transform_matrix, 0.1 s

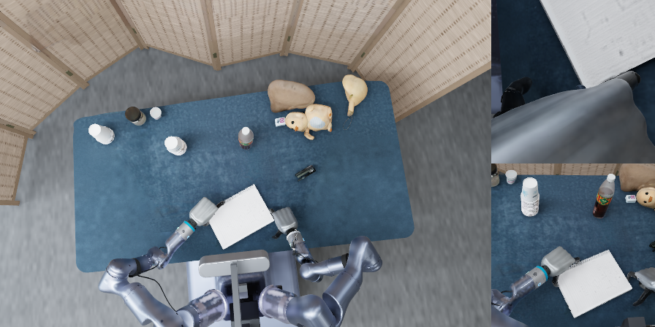R 252 -167 22, -18 36 -92, 98 -4 -21, 98, tips 19 61 142, 25 144 151, -9 77 98, -18 85 79, -40 99 85. L 324 103 28, -4 -32 -95, 74 -65 19, 100, tips -18 65 132, -10 154 141, 9 86 83, 29 82 78, 45 94 67. Camera 323 -24 1411, 15 -2 -99, -8 -100 1
right matrix: 0.110 0.977 -0.182 0.252 0.933 -0.039 0.358 -0.167 0.343 -0.209 -0.916 0.022; gripper: 0.098; thumb: 0.019 0.061 0.142; index: 0.025 0.144 0.151; middle: -0.009 0.077 0.098; ring: -0.018 0.085 0.079; little: -0.040 0.099 0.085
left matrix: 0.672 0.739 -0.040 0.324 0.693 -0.647 -0.318 0.103 -0.261 0.186 -0.947 0.028; gripper: 0.100; thumb: -0.018 0.065 0.132; index: -0.010 0.154 0.141; middle: 0.009 0.086 0.083; ring: 0.029 0.082 0.078; little: 0.045 0.094 0.067

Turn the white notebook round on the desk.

right matrix: 0.091 0.980 -0.179 0.235 0.935 -0.022 0.354 -0.168 0.343 -0.200 -0.918 0.024
left matrix: 0.647 0.762 -0.029 0.346 0.717 -0.620 -0.319 0.106 -0.261 0.186 -0.947 0.029; gripper: 0.098; index: -0.010 0.155 0.141
